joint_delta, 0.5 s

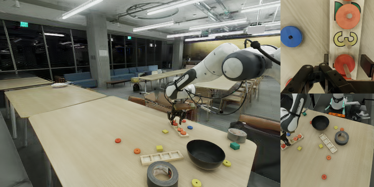R joints -13 41 -12 -89 11 129 6, 650 -268 27, -1 2 -100, 57 82 1, 56. Camera 189 554 508, 69 -68 -26, -71 -71 -1

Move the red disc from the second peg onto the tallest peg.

R504515496520493506508499
